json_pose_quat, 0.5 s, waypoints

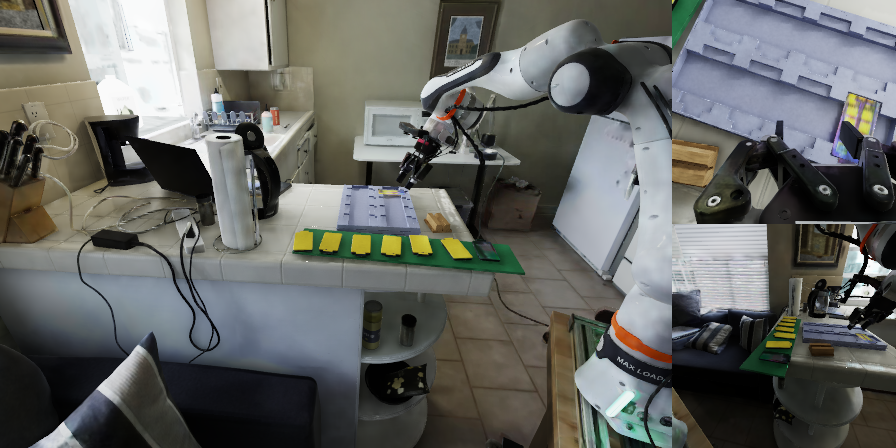R 628 -298 81, 33 37 -87, 75 -67 0, 64. Camera 225 698 460, 50 -74 -45, -83 -56 1
{"arm": {"position": [0.628, -0.298, 0.081], "rotation": [0.104, -0.882, -0.395, -0.235], "gripper": 0.064}}

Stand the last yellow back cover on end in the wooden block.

{"arm": {"position": [0.673, -0.344, 0.068], "rotation": [0.087, -0.915, -0.282, -0.274], "gripper": 0.063}}
